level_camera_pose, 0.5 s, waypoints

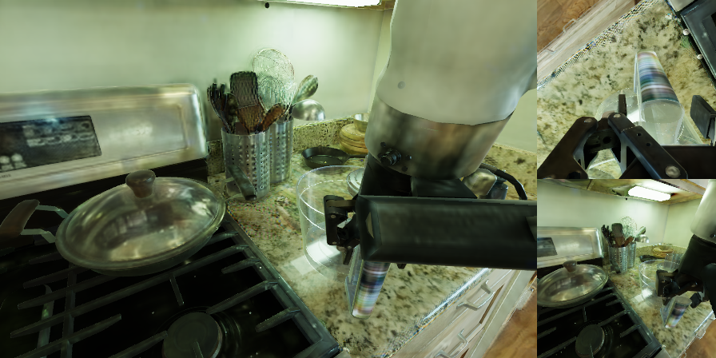R 130 242 252, 3 97 26, -99 0 11, 62. Camera 366, 0 45 89, 100 1 0
R533560313503597526401500511062

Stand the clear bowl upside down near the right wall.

R533561313503597525401500511058
